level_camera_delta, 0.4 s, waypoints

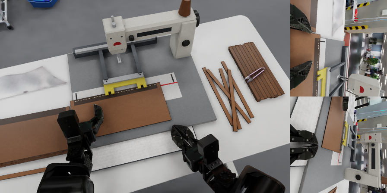R 103 808 305, -44 41 80, 88 0 48, 0. L -223 808 387, -17 43 89, 97 -9 23, 81. Camera 834, 0 88 47, 100 0 0

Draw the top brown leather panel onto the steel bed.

R500500500500500500500 L543507507498501500498
